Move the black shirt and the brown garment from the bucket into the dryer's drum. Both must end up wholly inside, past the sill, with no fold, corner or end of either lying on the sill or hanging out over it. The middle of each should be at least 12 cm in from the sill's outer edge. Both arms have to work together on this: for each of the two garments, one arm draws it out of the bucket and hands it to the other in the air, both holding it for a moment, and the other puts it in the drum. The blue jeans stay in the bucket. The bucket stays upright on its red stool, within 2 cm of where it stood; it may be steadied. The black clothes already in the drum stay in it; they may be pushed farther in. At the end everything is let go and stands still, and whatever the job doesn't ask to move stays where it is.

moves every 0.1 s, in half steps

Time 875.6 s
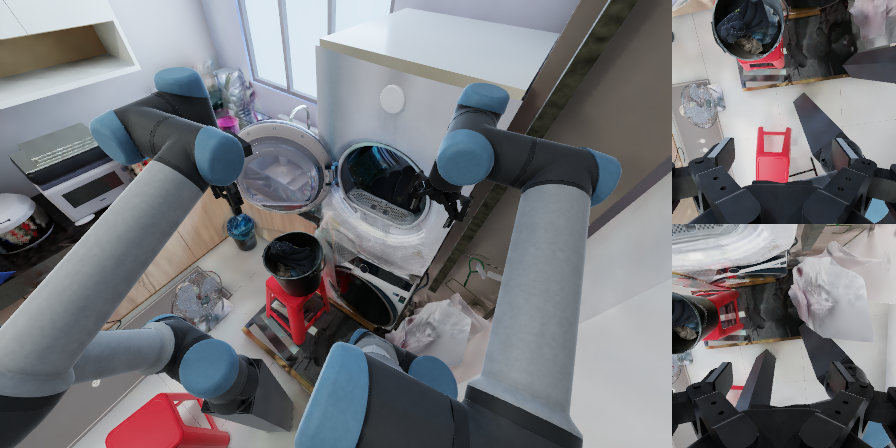C549 R561625361498600499573501432085 L434625368501600498571498430085

R493508505508496497500 L499518510502510500500
R485516512515494491500 L498538518504518498500
R474528519526490487500 L495572534508536499500
R468534523532488483500 L492592541510544499500
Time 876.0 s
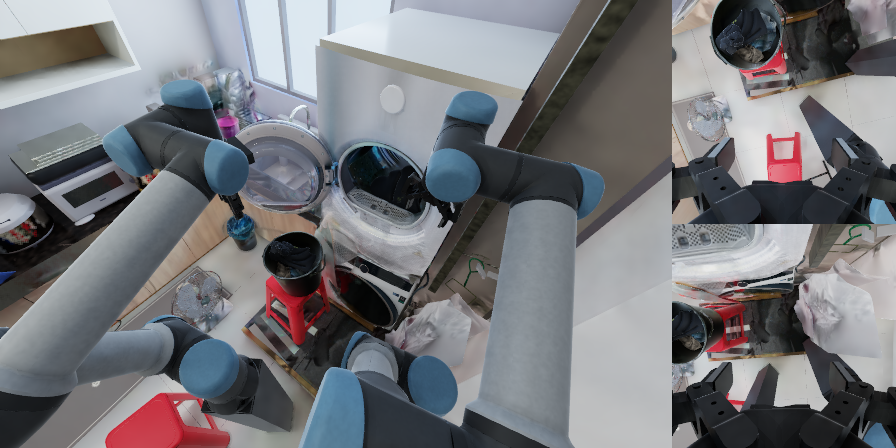C549 R559628364504599511576504435085 L433633372502600501560500420085

R463540524536484482500 L491614553512556499500
R461540524536484482500 L490622557512558497500
R461542524534484481500 L490630559512562497500
R461542524534486481500 L490630557512562499500
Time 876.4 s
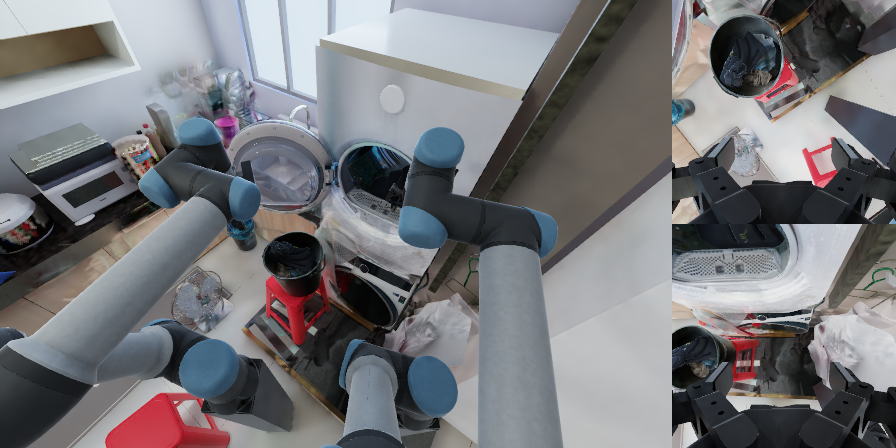C549 R552634369513593535583509445085 L432654383505599509526508404085

R463542524534484481500 L490630557512562499500
R464542522536484484500 L490630557512562499500
R464542522536484484500 L490632557512562497500
R462542522536486482500 L490632555512562497500
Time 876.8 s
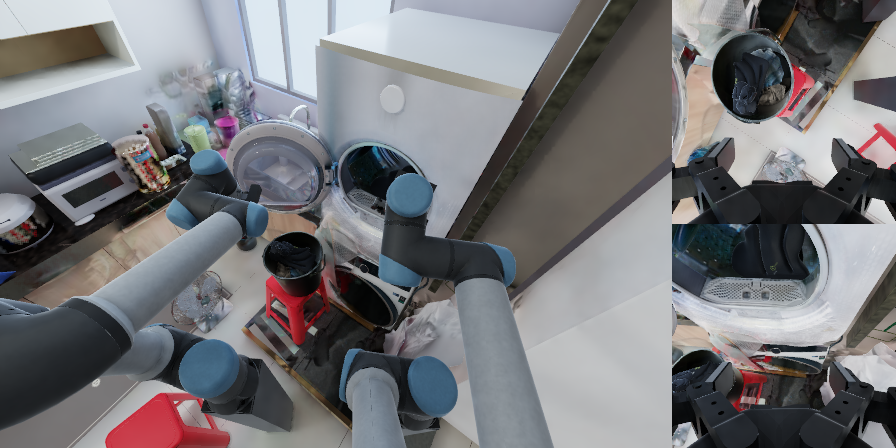C549 R545641374519580557589511455085 L431677394511598515487517402085

R461542524534486481500 L490632555512562497500
R461542524534486481500 L490632555512562499500
R461544524534484481500 L490636559512556499500
R462544522534484481500 L492636561510552499500
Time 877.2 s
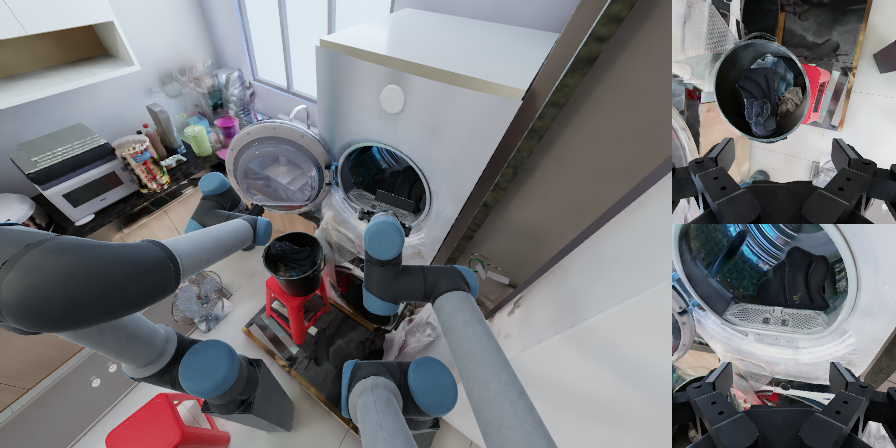C549 R539647379521561576594510466085 L430701406519596518452525416085

R464544522534484481500 L493636564510538499500
R464544522534486481500 L495634566508530499500
R462546522534486479500 L497632570508516499500
R462546522532486481500 L498630574508510501500
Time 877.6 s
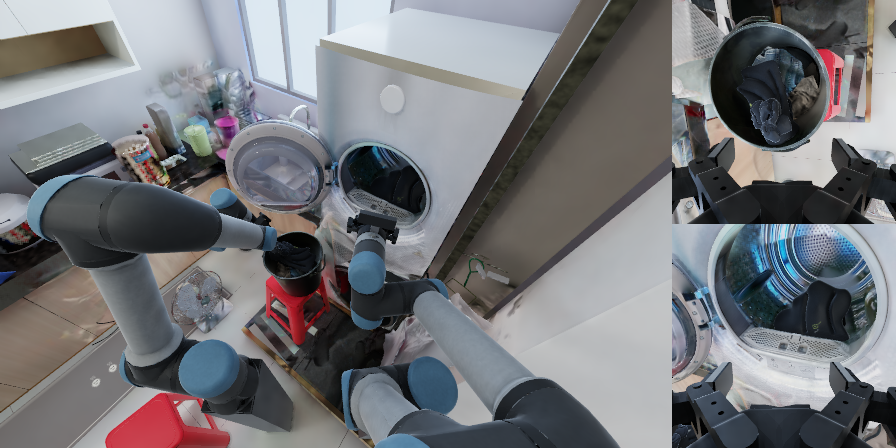C549 R532653384519539590597505477085 L429725419523595521438531428085

R468540519526486483500 L501620570508502501500
R474534513522488486500 L499610566506500501500
R485522505511494491500 L499586550
R494514499 L498568538502500500500
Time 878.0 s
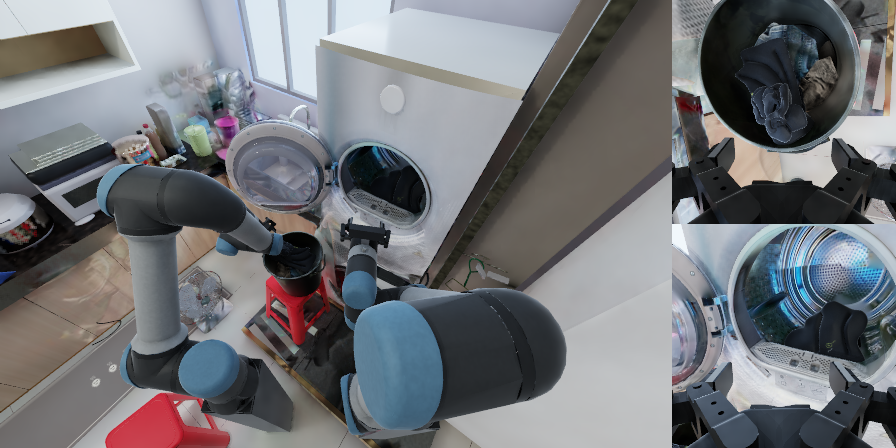C549 R528657386516525595599500483085 L430743431523594525437534430085

R498506496 L498536516
R498506498 L498516504
R498506498 L496502496
R500504498 L496502496
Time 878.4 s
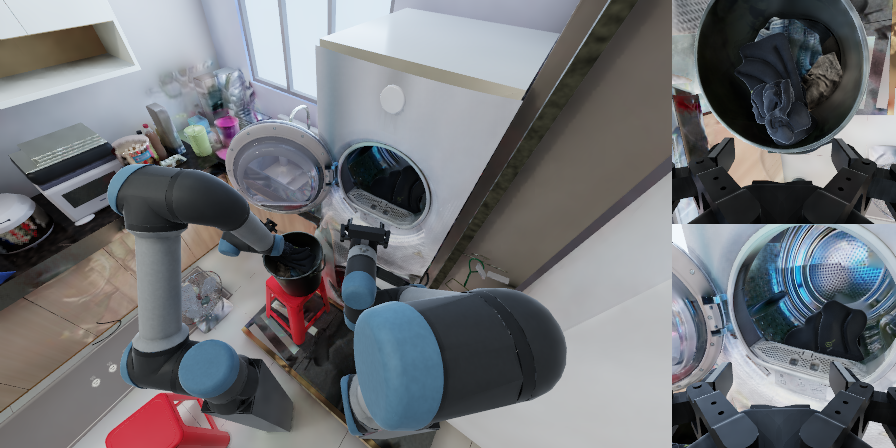C549 R528657386516526595599500483085 L430745433523594525437534430085

L496502496
L498502496
L498502498
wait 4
L503522510500502500495
L506542521500504500495
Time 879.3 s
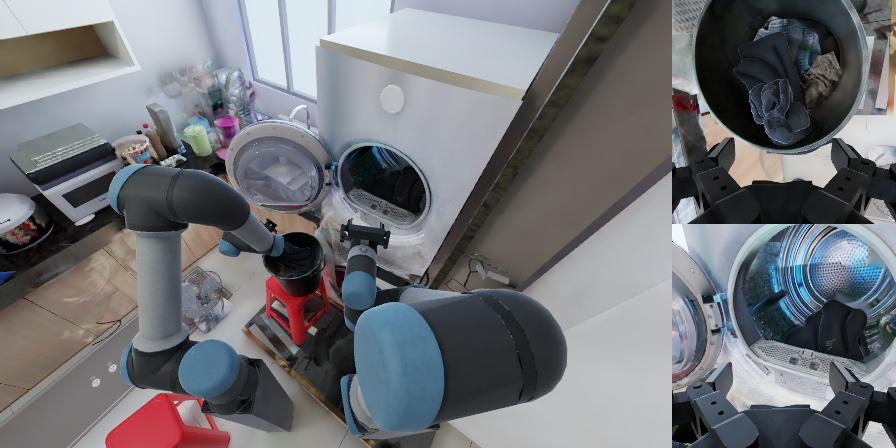C549 R528658386516526595599500483085 L430748434523594525437534430082

L513572531500506500488
L516584536500506498493
L519582530500504498489
L518566522502502500495
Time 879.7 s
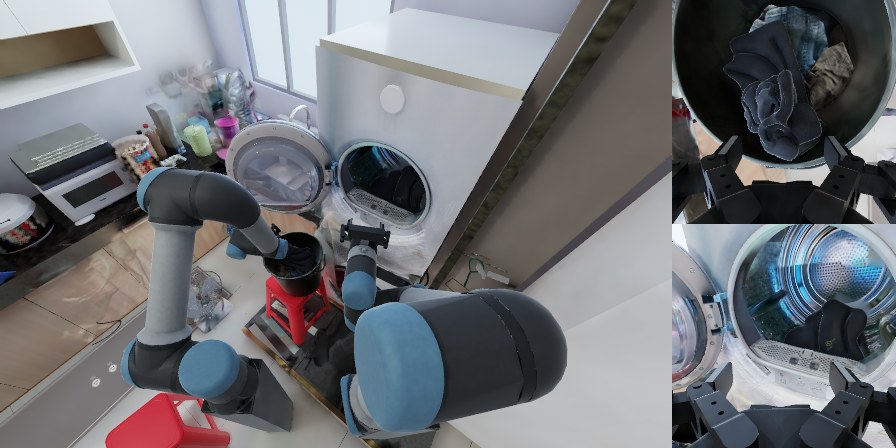C549 R528658386516526595599500483085 L432762439524594524435534432071

L513536509502500500460
L508516505500500500460
L504502502500500500460
L504502502500500500460
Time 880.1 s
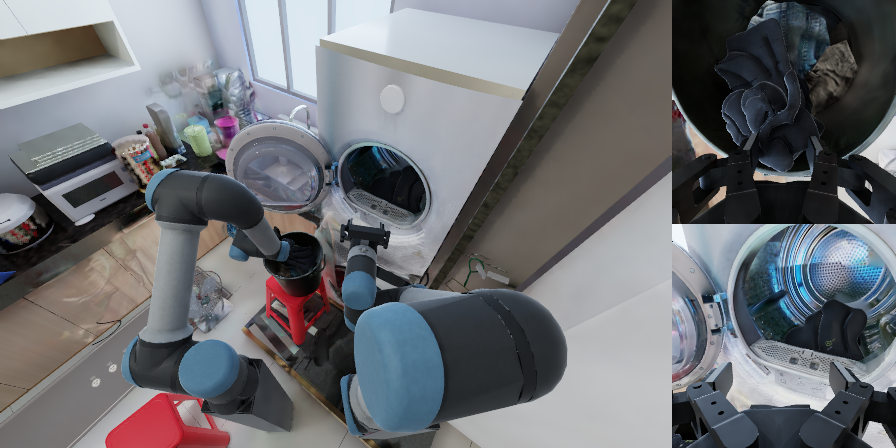C549 R528658386516526595599500483085 L433765440523594525435534432034

L504500502500500500460
L504502500500500498473
L504500500500500500484
L502500502500500500492
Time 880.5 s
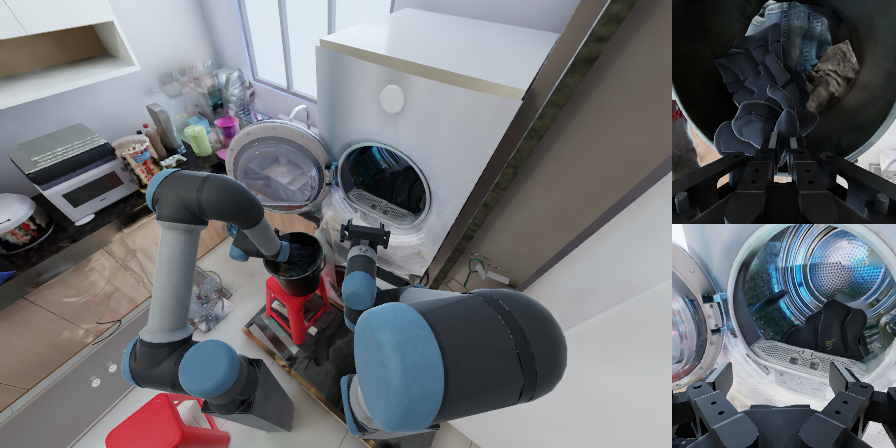C549 R528658386516526595599500483085 L433765440524594525435534432008

L502500500500500500492
L500498502500500500492
hold
hold
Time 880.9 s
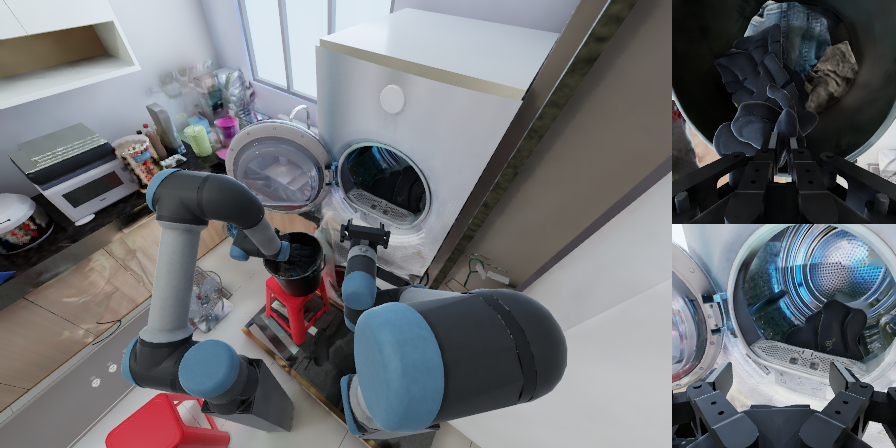C549 R528658386516526595599500483085 L433765440523594524435534432008

hold
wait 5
L504490498
L506480499
L511464495
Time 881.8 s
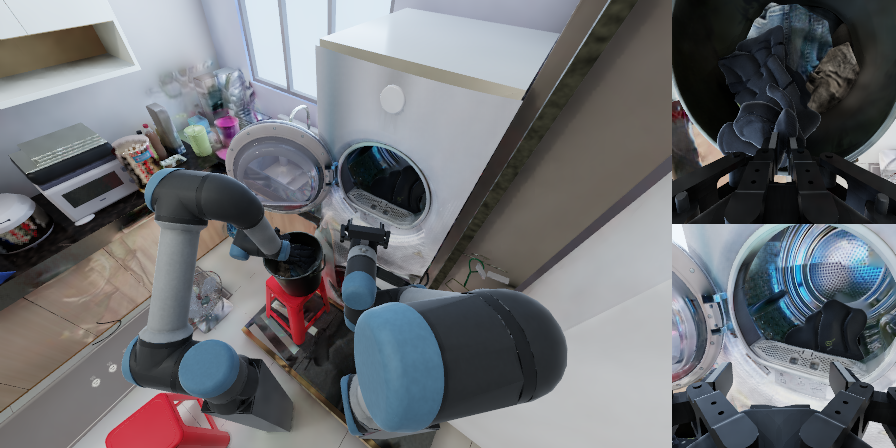C549 R528658386516526595599500483085 L434763440523594525435534432008

L511456493
L518436486
L520422482
L525400474
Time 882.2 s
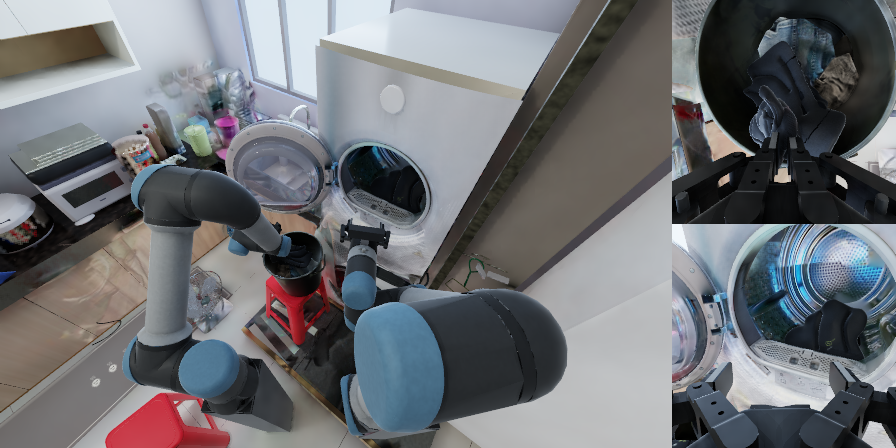C549 R528658386516526595599500483085 L437750438523594525435534432007

L527392471
L530380463
L530378459
L529370457500496500493
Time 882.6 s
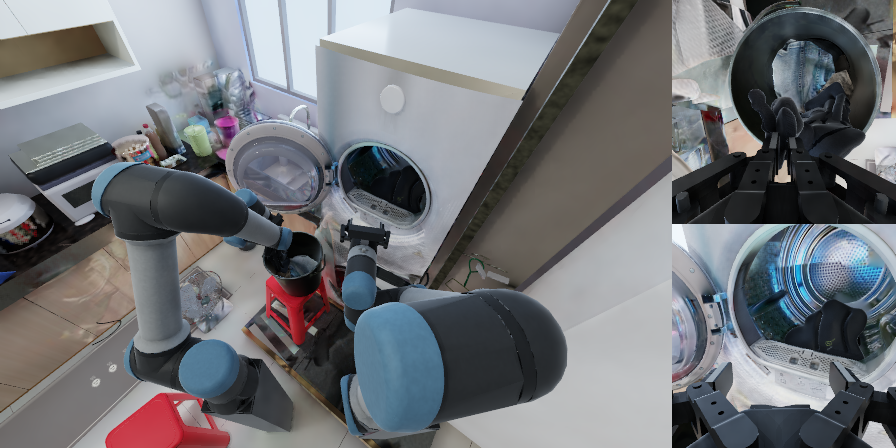C549 R528658386516526595599500483085 L442728431523594525435534432007

L529368455500494500493
L529366457500486500493
L528366459500482500493
R484506498502492496500 L526364464500472500493
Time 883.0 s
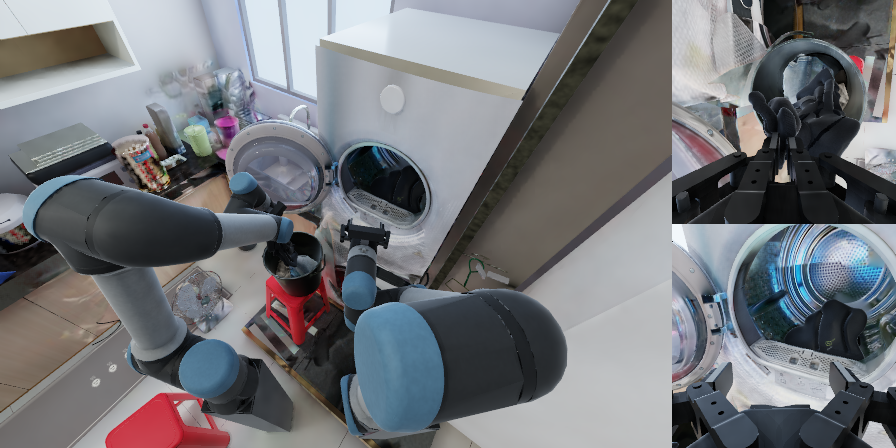C549 R528658386516526595599500483085 L447706425522594527441534427007

R468512499503486490500 L526364466500468500493
R448518497504478484500 L527364475500462500494
R438522496504474480500 L530366479500462500494
R430524495506472479500 L534370483500464498494
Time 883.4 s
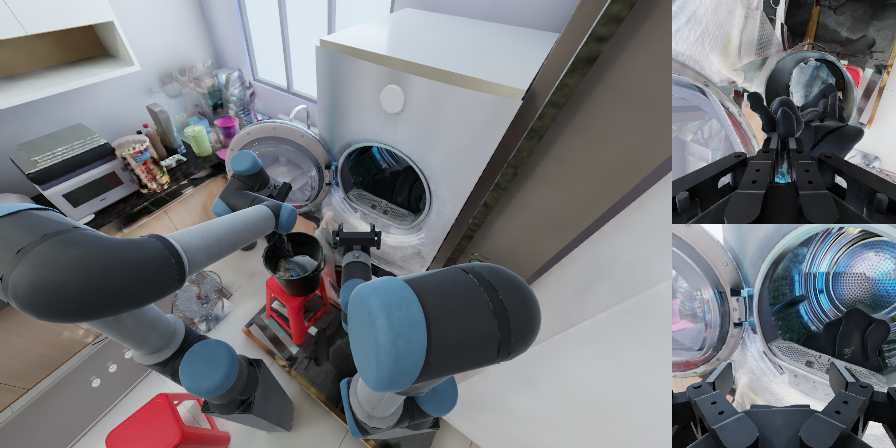C549 R520660385507523597599492494085 L452682419515594530458534416006

R430524497506472479500 L536372484500464498494
R428524497506472479500 L542378486500472500494
R430522497506470479500 L545382489502478500494
R428524497506470479500 L551390489502486500494
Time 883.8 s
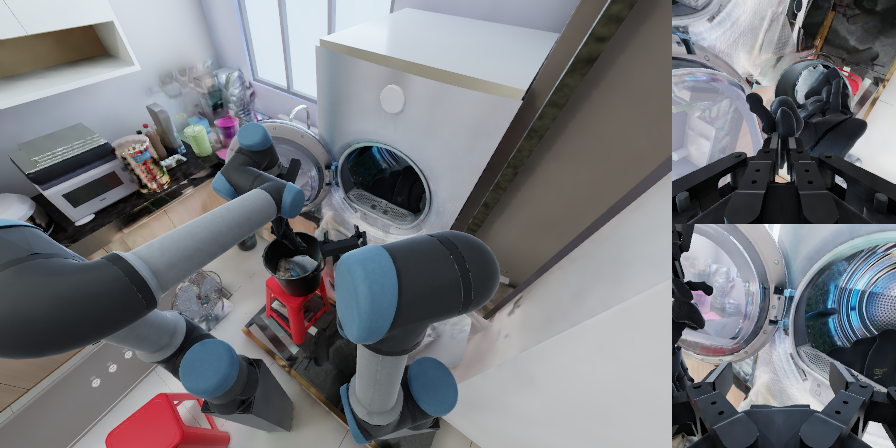C549 R508665385493519598597478511085 L459659417509594533475534409006

R430522497506470479500 L551394489500490500494
R428522497506472479500 L549406491
R428522497508472479500 L545416493
R428522497508472479500 L539434494
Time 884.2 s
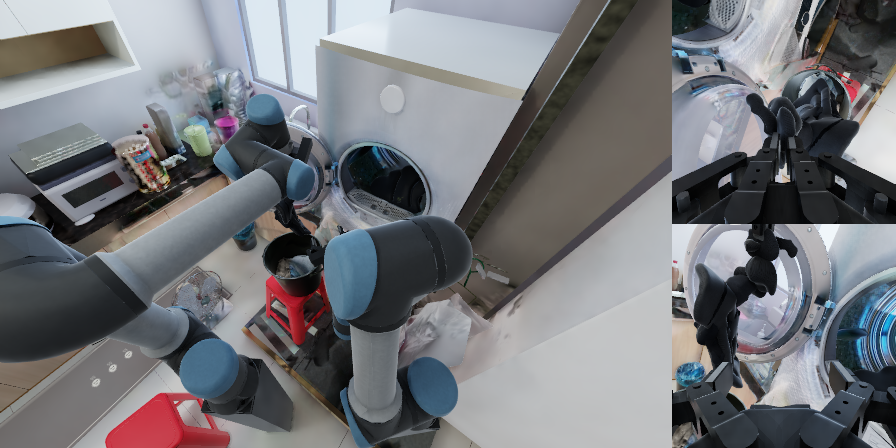C549 R496669384478517596589464527085 L468641415508594533479534408006

R430522495506470479500 L533444493
R438520496506474483500 L522460496
R446516496506478484500 L518470498
R466510499503488492500 L510484499
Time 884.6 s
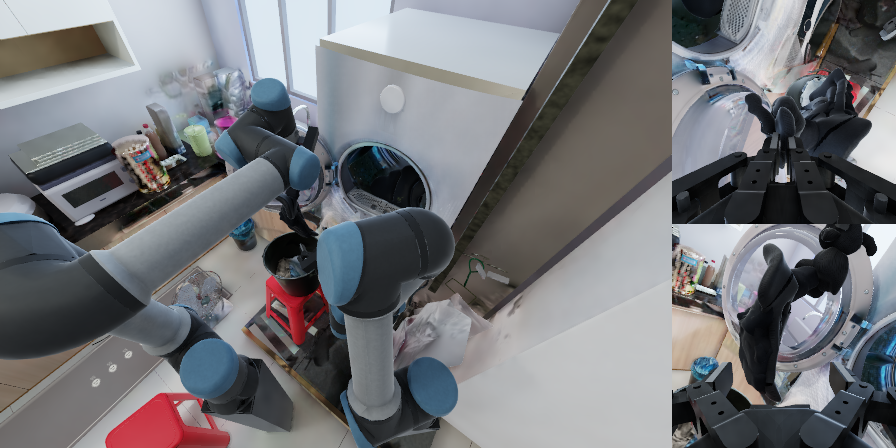C549 R484673383464517592578452540085 L473632414508594533479534408006

R484502500500494496500 L506494501
R496500502
R496498500
R496498500
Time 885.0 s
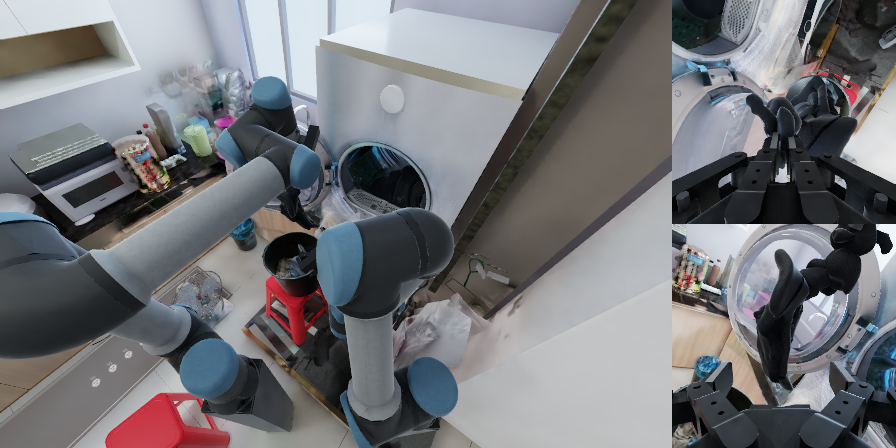C549 R483674383463518591577451541085 L473632414508594533479534408006

hold
hold
hold
hold
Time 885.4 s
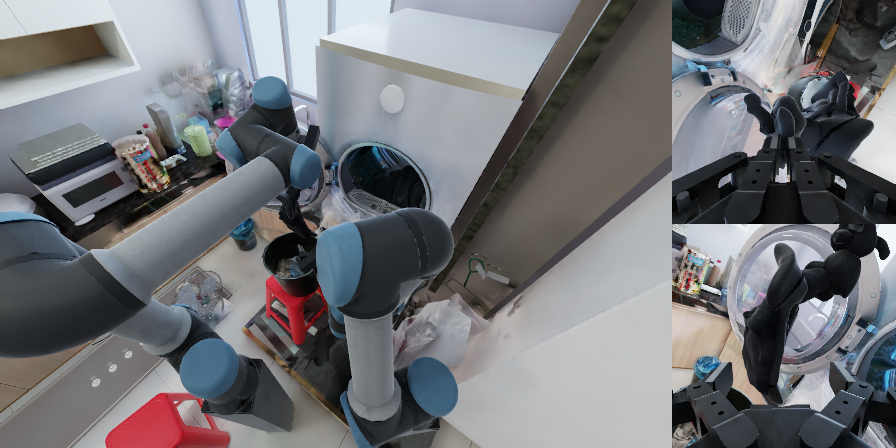C549 R483673383463518591577451541085 L473632414508594533479534408006

hold
hold
hold
hold
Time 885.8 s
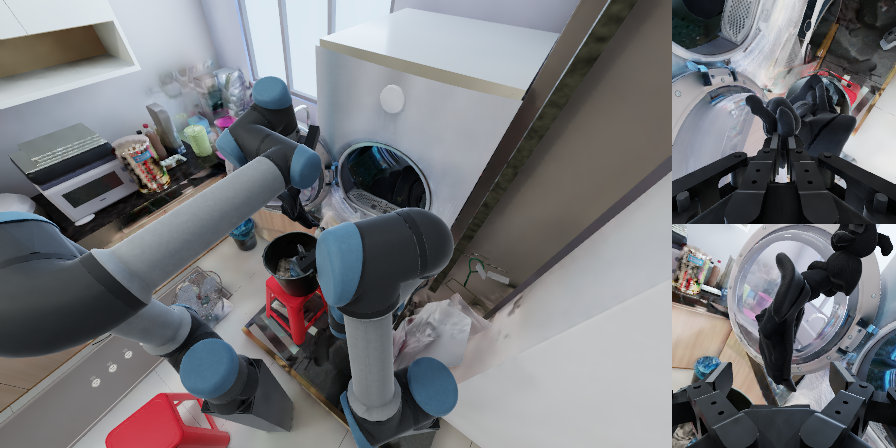C549 R483673383463518591577451541085 L473632414508594533479534408006

hold
hold
hold
hold
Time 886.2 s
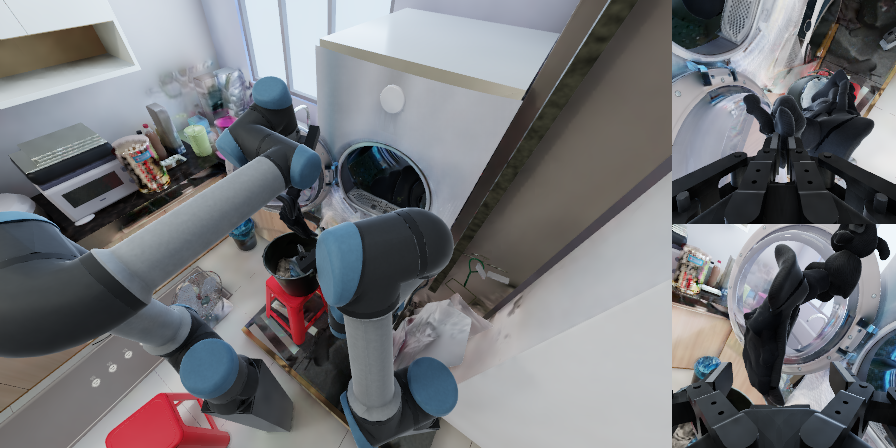C549 R483673383463518591577451541085 L473632414508594533479534408006

hold
hold
hold
hold
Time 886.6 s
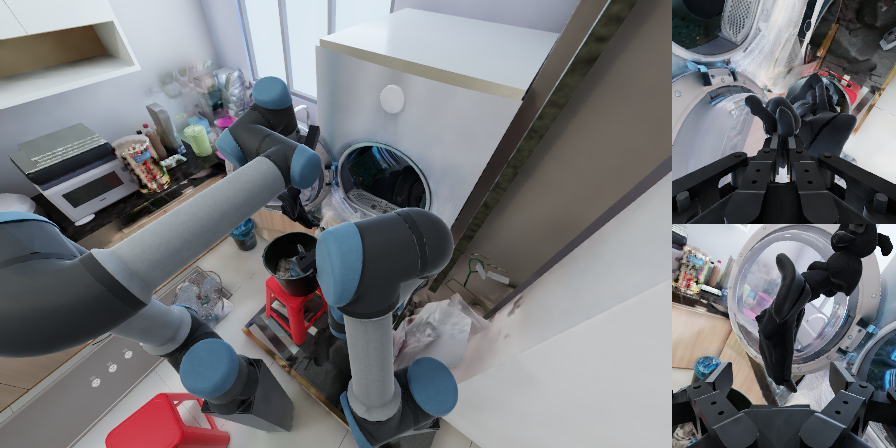C549 R483673383463518591577451541085 L473632414508594533479534408006

hold
hold
hold
hold
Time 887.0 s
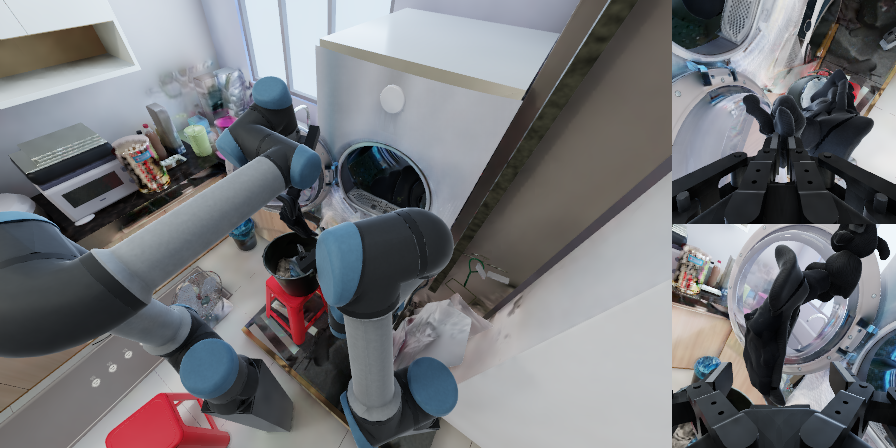C549 R483673383463518591577451541085 L473632414508594533479534408006

hold
hold
hold
hold
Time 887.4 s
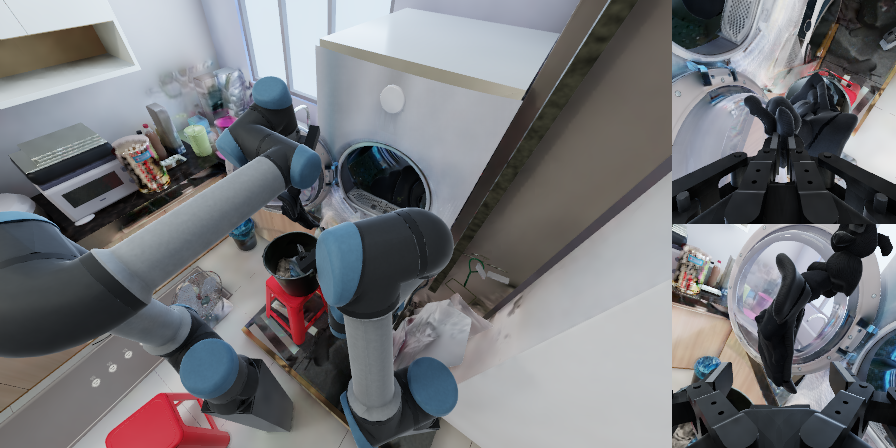C549 R483673383463518591577451541085 L473632414508594533479534408006

hold
hold
hold
hold
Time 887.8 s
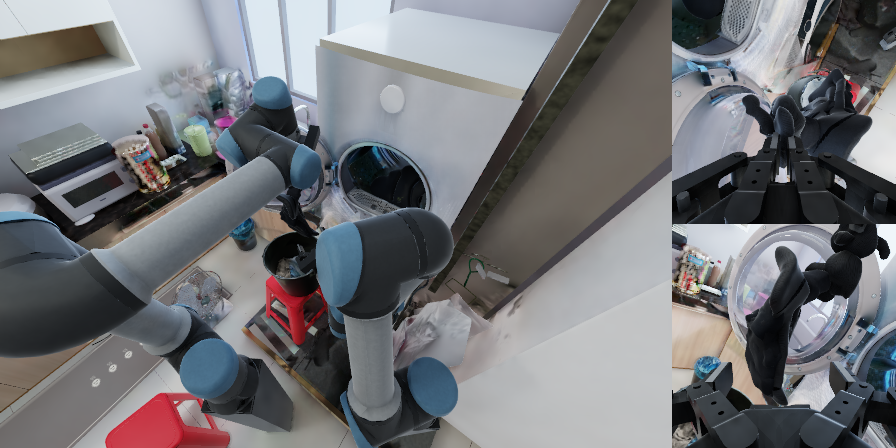C549 R483673383463518591577451541085 L473632414508594533479534408006

hold
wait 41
R488506519
R476512538
R462518558
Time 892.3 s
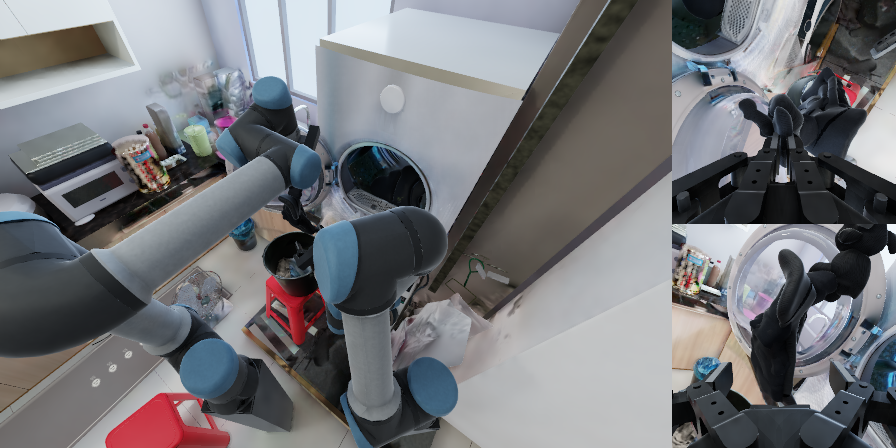C549 R480675387463518591577451541085 L473632414508594533479534408006

R457522568
R456522576
R458522576
R462518579
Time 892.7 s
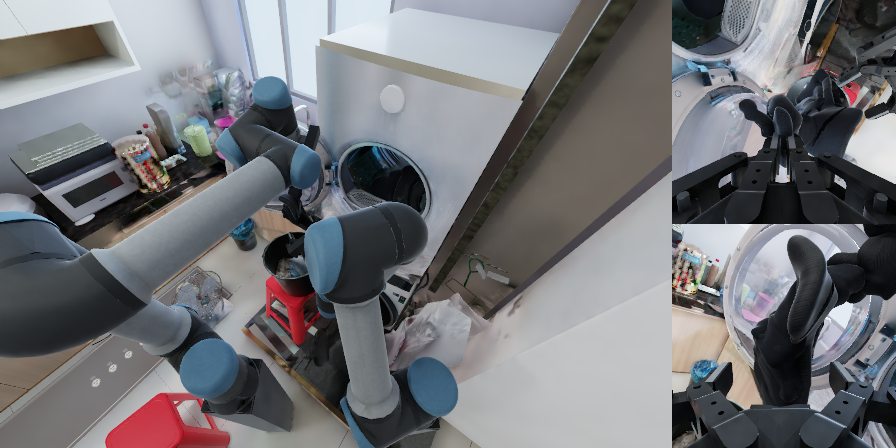C549 R472678401463517591577451541085 L473632414508594533479534408006

R464518581
R470514573
R474514562
R486508535502500500460
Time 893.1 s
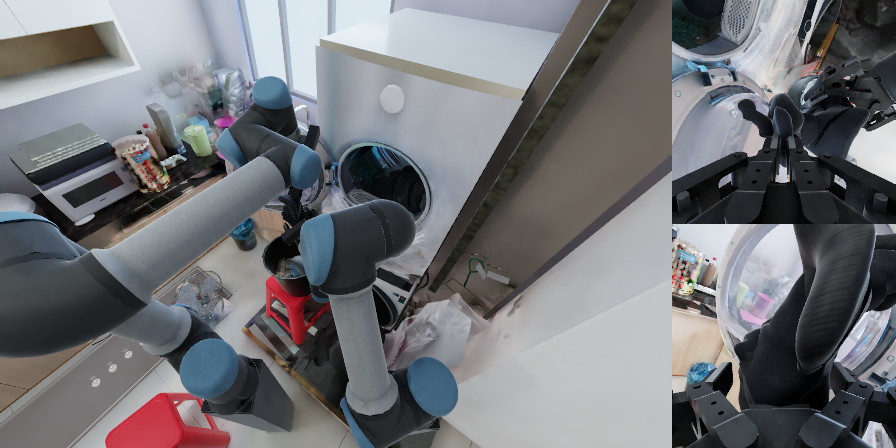C549 R467681412463517591577451541085 L473632414508594533479534408006

R494504516502500500460
R502500500500500498460
R502500502498500498460
R502500500500500500460
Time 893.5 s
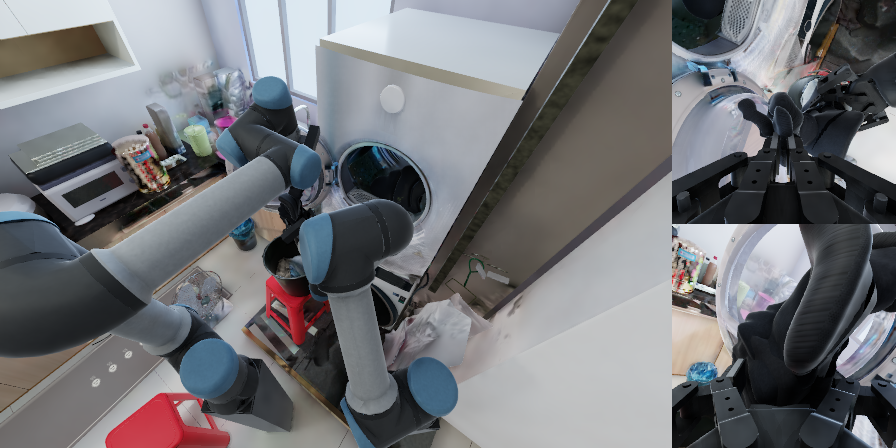C549 R466682414462518591577451541059 L473632414508594533479534408006

R502498500502500500460
R502496502502500500460
R502498502500500500460
R502498502500500500460
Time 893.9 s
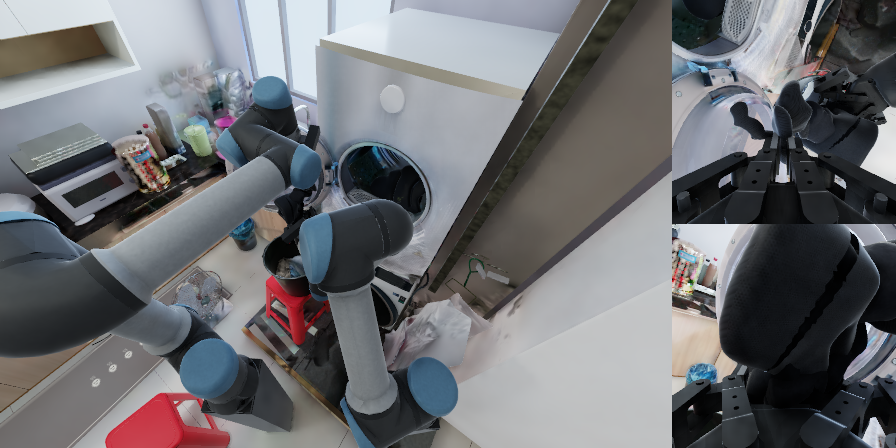C549 R466681414462517591577451541046 L473632414508594533479534409006

R502500500500500500460
R502500500500500500460
R502500500500500500460
R502500500500500500460
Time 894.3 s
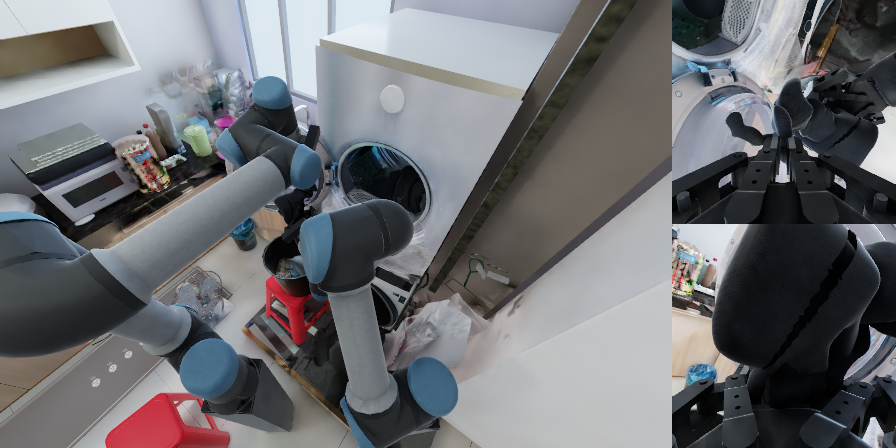C549 R466681414462517591577451541043 L473632414508594533479534408006

hold
hold
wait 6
L500500500500500500524
L500500500500500500524
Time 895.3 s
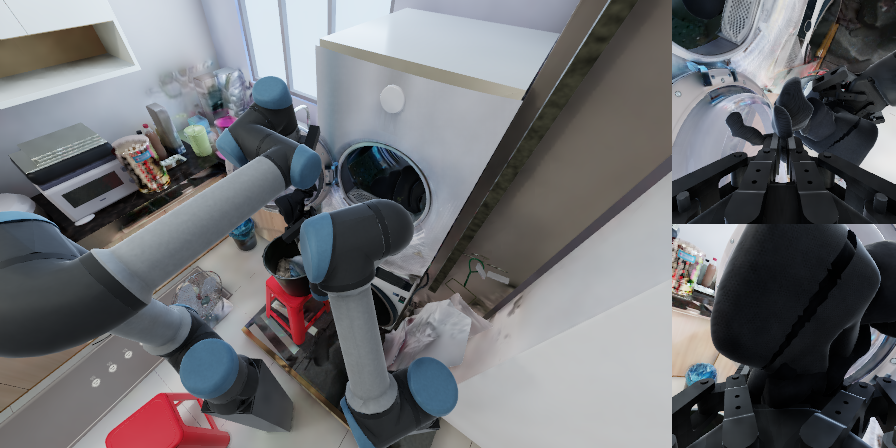C549 R466681414462517591577451541042 L473632414508594533479534408012

L500500500500500500524
L500500500500500500512
hold
hold
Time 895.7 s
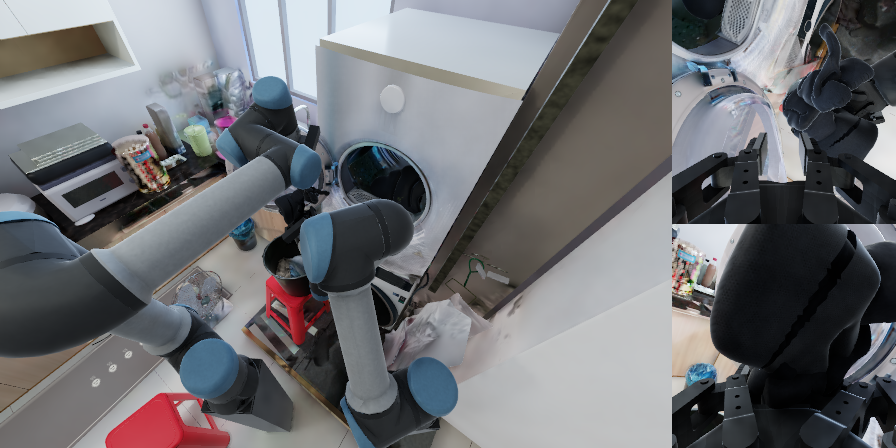C549 R466681414462517591577451541042 L473632414508594533479534408029

hold
hold
hold
hold
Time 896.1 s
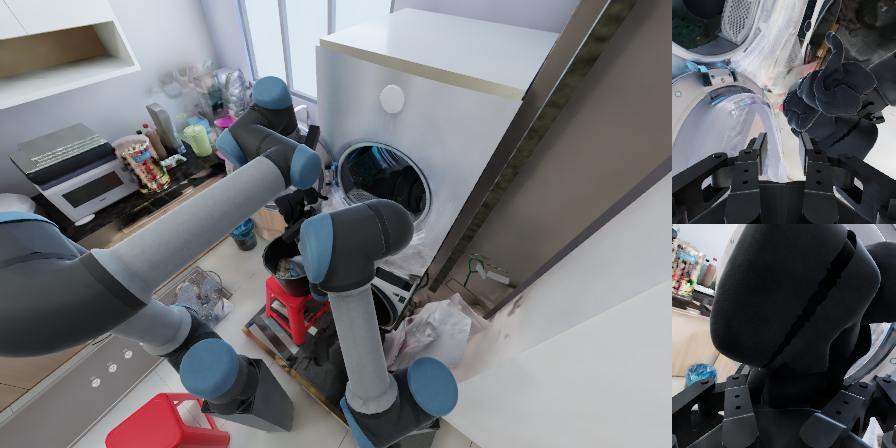C549 R466681414462517591577451541042 L473632414508594533479534408029

hold
L500496498500500500511
L498492496500500500511
L487472491502500500525
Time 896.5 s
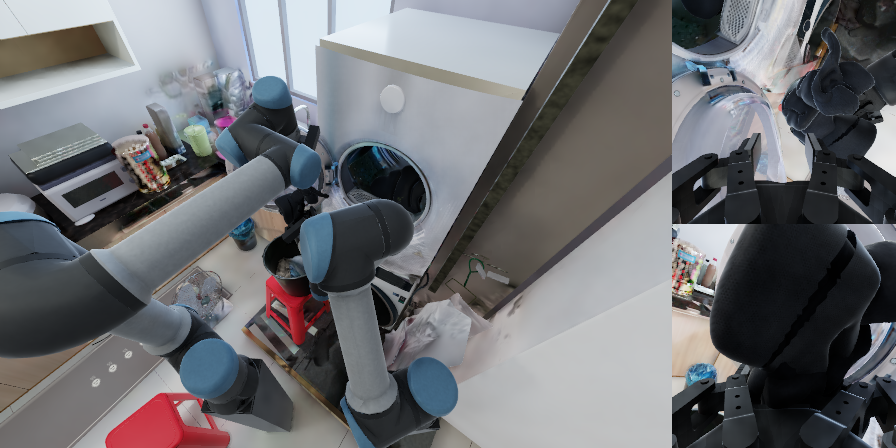C549 R466681414462517591577451541042 L473632414508594533479534408040

L477456486502500498515
R512494501501506508490 L436456479498486496520
R524490502502510516490 L402470476495472493507
R548482505505518531490 L383516482489452493516
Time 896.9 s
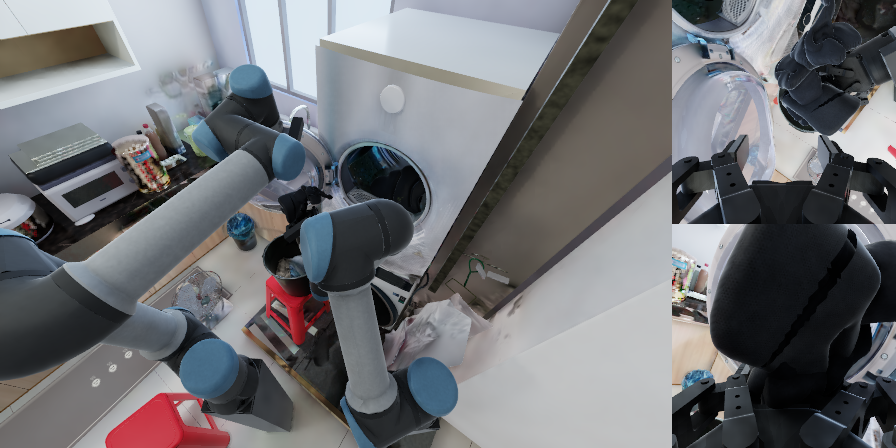C549 R468680414464514592580454538042 L463626410507594532486533406061

R561480508506524537490 L391556489487442491511
R577476510507530547490 L404598494487442491519
R581476510509532551490 L414614495489446491509
R587474511509532553490 L438632496491460493511
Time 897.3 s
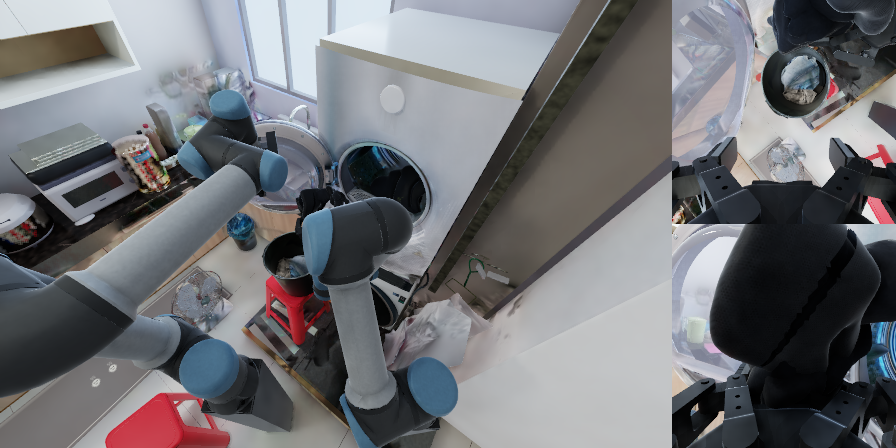C549 R483674416481499598596481519041 L443644408501597525525524406081

R585474511509532553490 L456638497495470493500
R587474511509532553490 L480646500498486496500
R585472511511534553490 L490648503498492498500
R587472511509534553490 L500650504
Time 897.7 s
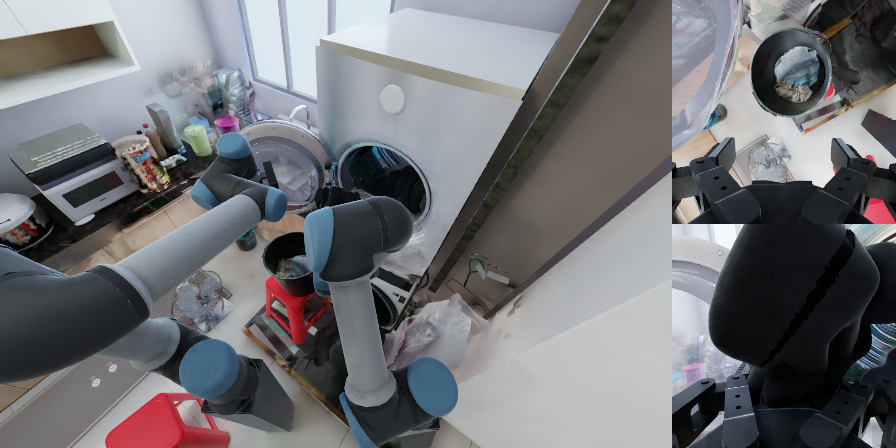C549 R497669417500491600599510501041 L439667408501597523534521408084

R585472511509534553490 L504648504
R588472521511532551490 L506648505
R589472533513534550490 L506648505
R584480561512530539490 L505650511
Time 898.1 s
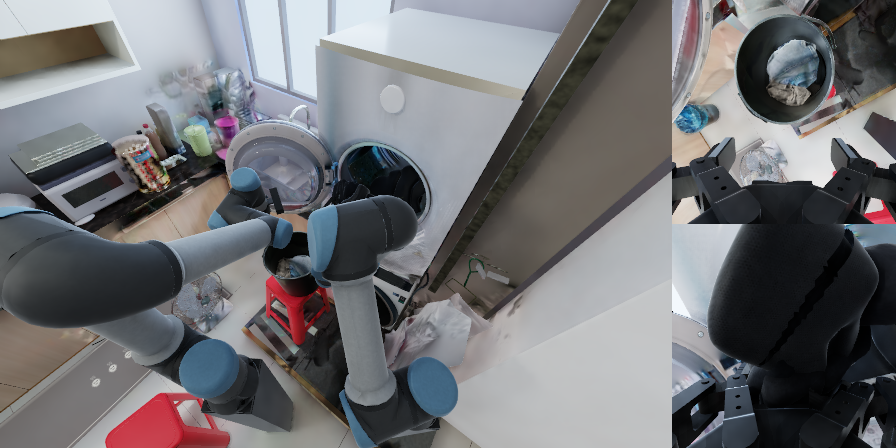C549 R513664421525489596589542482041 L440695409501597523535521409084

R578486580511528531490 L507650515
R569494596508524519490 L506650525498500500500
R563498595509522515490 L505648531496500500500
R557502594505520511490 L504644541494500499500
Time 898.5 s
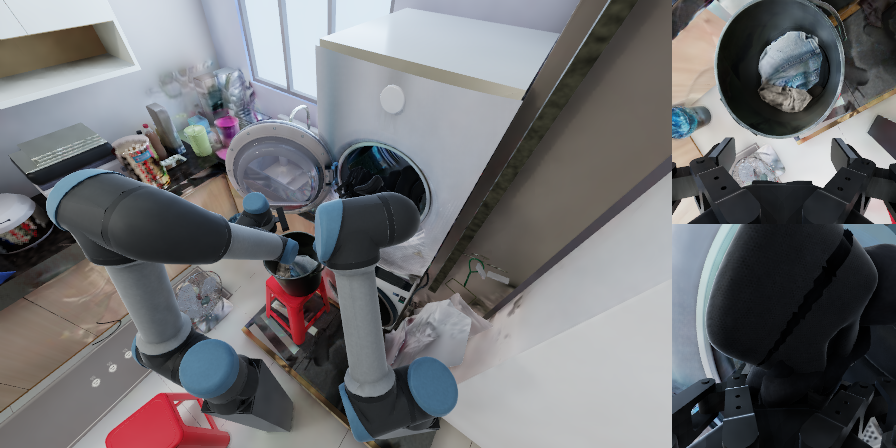C549 R526661436542488590577557472041 L440723413501598521535520408084

R557502594503518512490 L503642549494500499500
R555500594499514512490 L502640555494500499500
R553498592495510510490 L502638559494500501500
R551498590493506507490 L502628557
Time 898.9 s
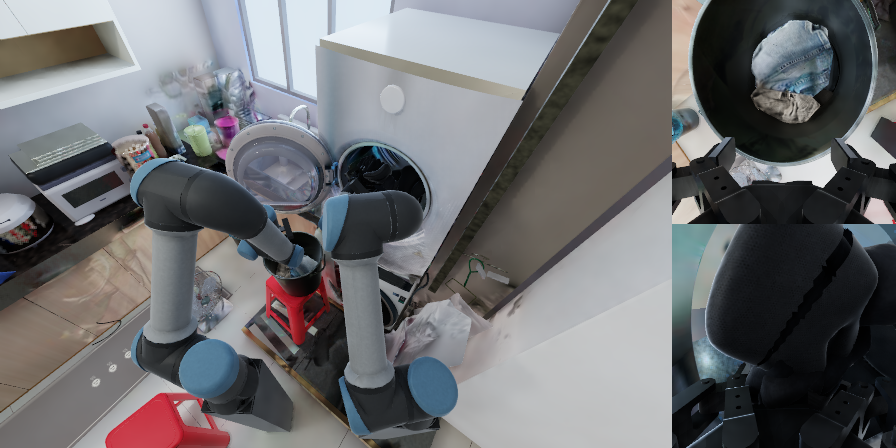C549 R538660455551492585569563464041 L441752423500599517535516408084

R551498590491504507490 L502620555496500500500
R555500590488500503490 L502594542496500500500
R557498588484498498490 L501572534
R560502585482496496490 L500536518
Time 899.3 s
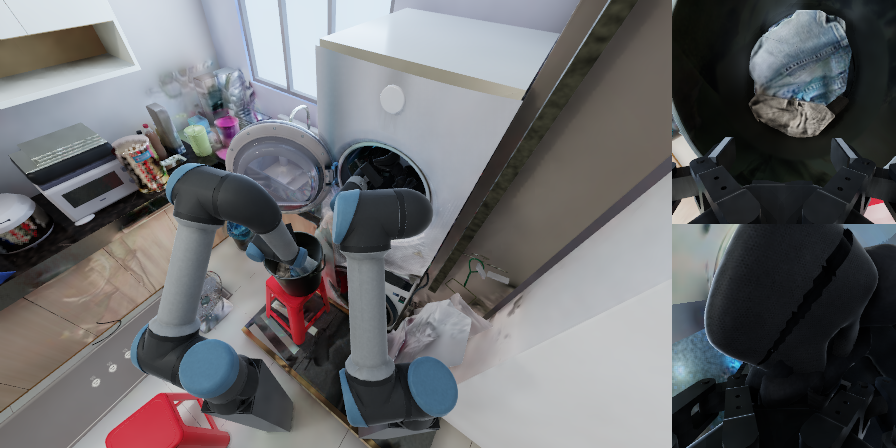C549 R548659471551499586568561460041 L441768430500599514535513407084

R560502585482496496490 L499514510
R560514581479496494490 L500500504
R560520579477496492490 L500498504
R549536573475496493490 L500498504
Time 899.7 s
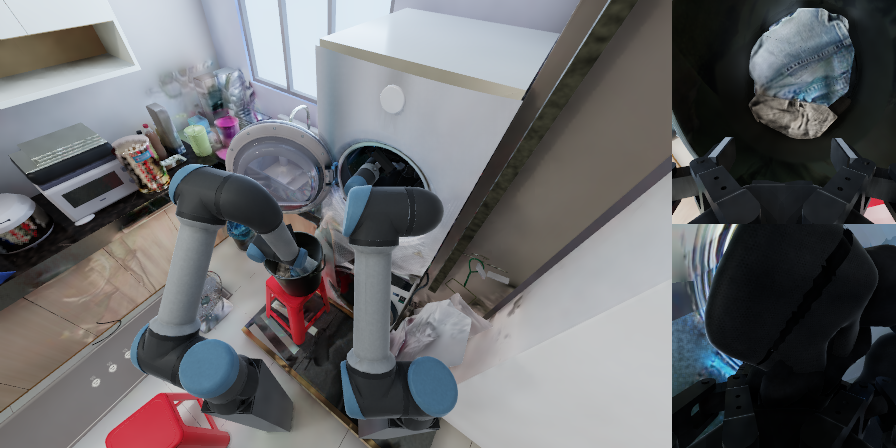C549 R558660485549509587572553454041 L441769430500599514535513407084

R539544572474498497490 L500498504
R517556566474498503490
R506558563473500505490
R489560553475498511490
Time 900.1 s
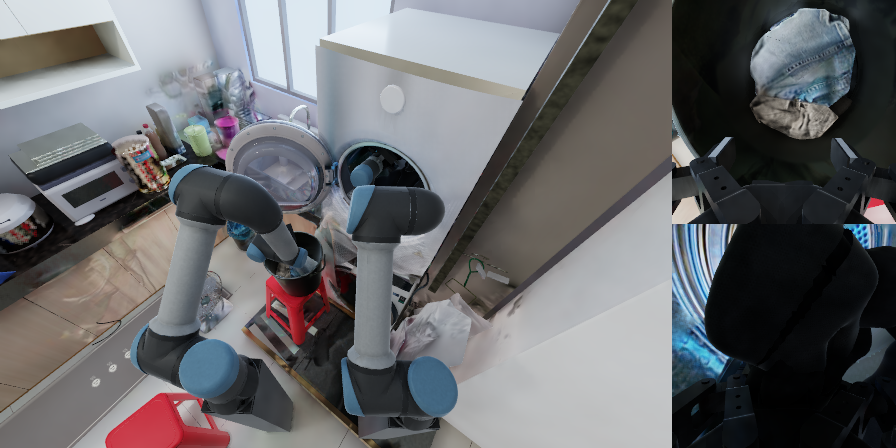C549 R562669496548524584571546447041 L441769431500599514535513407084

R481560544478496516490
R470558533482492518490
R471556529484492518490
R480536518489496511490
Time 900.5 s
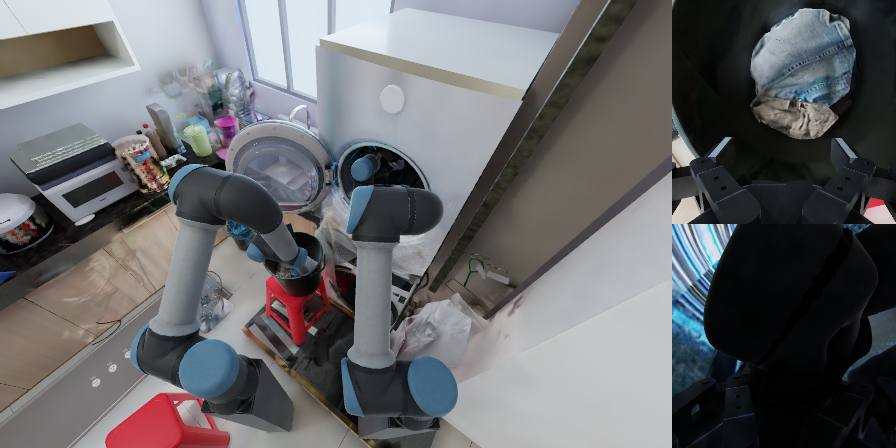C549 R558676502542537583569547445041 L441769431500599515535514407084

R491520509495498506490
R498508504
R498508504
R498510502
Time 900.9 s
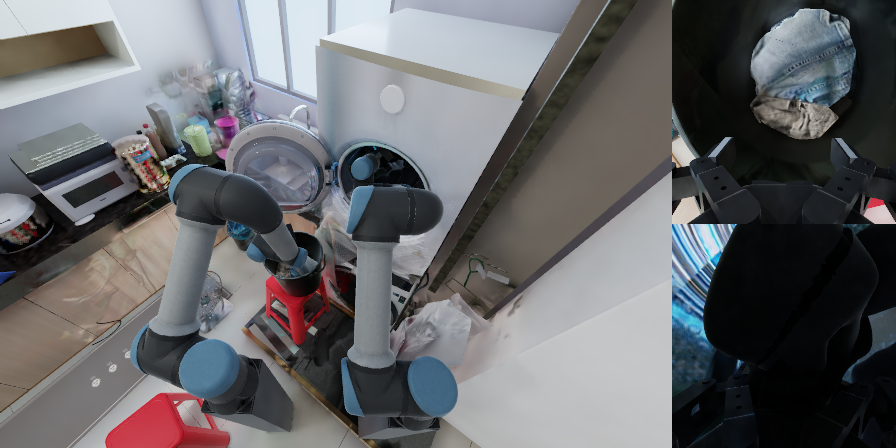C549 R557678503540539583568548444040 L441769431500599515535514407084

R498510502
R500506502
R498504502
hold
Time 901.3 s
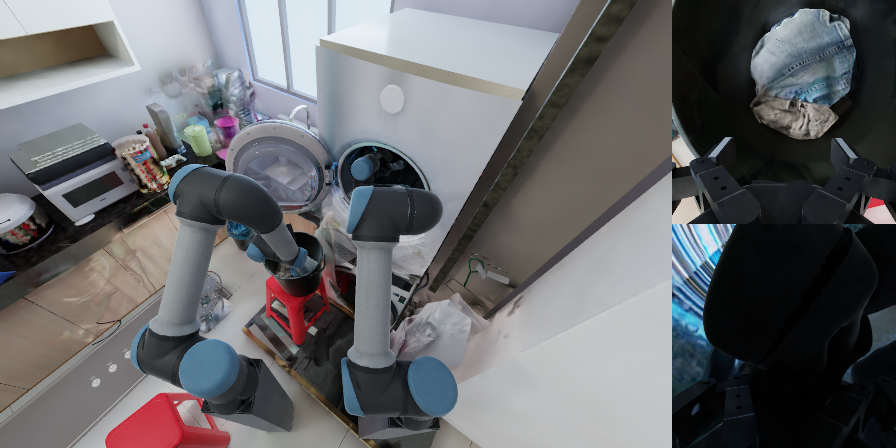C549 R557679503540539583568548444040 L441769431500599515535514407084

hold
R498508500498502504490
R498516500495504508490
R496522502495504510490
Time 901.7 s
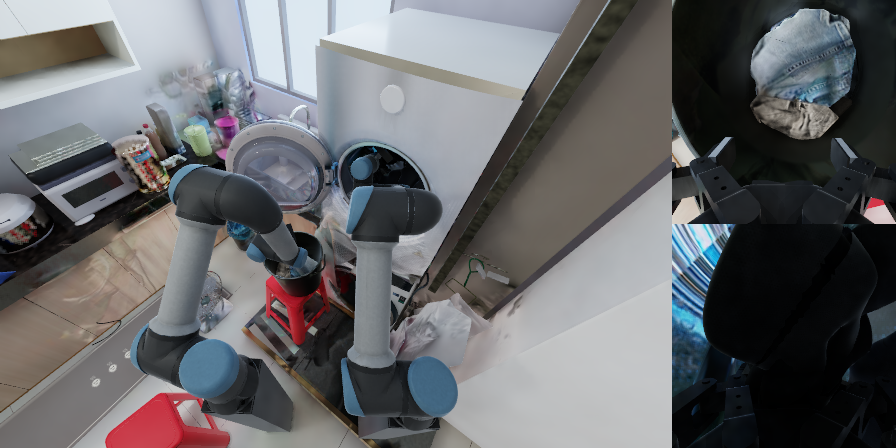C549 R556681503540542581566548442040 L441769431500599515535514407084

R496520502495504510490
R496520502495504510490
R498522500495504512490
R498520500495504512490
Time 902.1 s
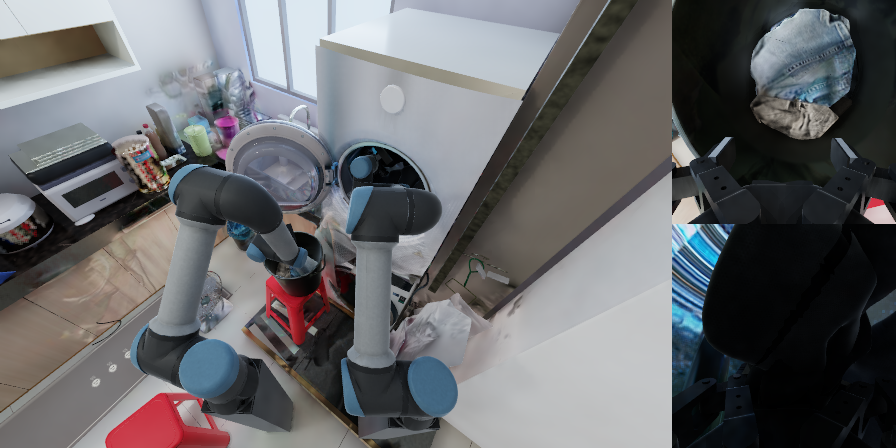C549 R555685503539547579561551439040 L441769431500599515535514407084

R498520500495504512490
R500520500495506510490
R500520502497506510490
R500520502495504510490
